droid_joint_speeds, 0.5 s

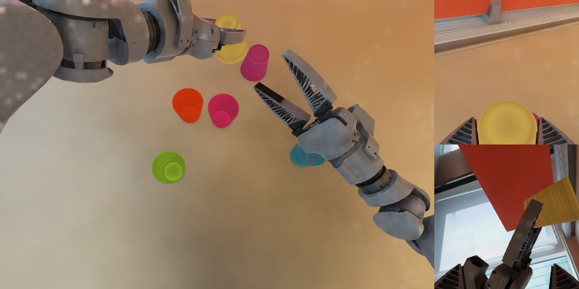R joints -66 -27 -7 -91 123 -40 18, 514 -66 238, 73 67 14, -10 31 -95, 85. L joints 17 33 34 -96 -62 58 4, 650 7 187, 52 -55 -65, -56 -80 23, 61. Camera 298 61 626, 23 -5 -97, -4 -100 4

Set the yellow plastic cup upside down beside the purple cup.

[0.00, 0.00, 0.00, 0.00, 0.00, 0.00, 0.00, 0.29, -0.08, -0.12, 0.54, 0.46, 0.58, -0.48, -0.24, 0.54]
